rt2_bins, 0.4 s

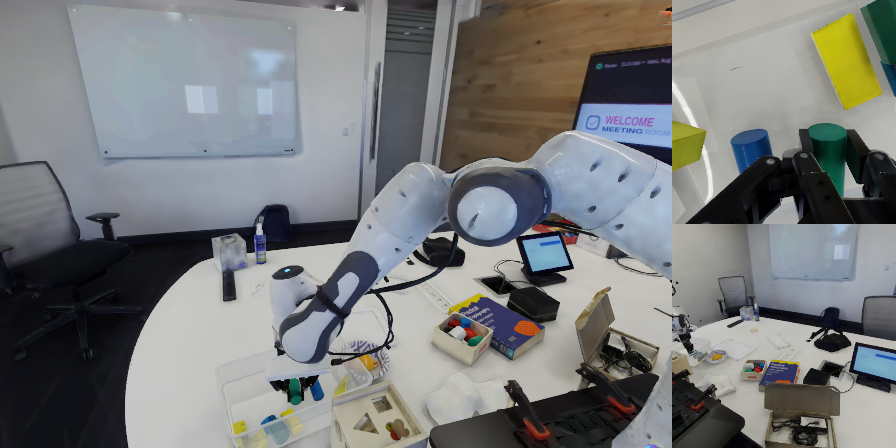R 440 496 31, -5 -4 -100, 13 99 -4, 29. Camera -165 592 720, 89 -28 -36, -28 -96 3

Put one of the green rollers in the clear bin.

0 128 128 128 128 128 128 254
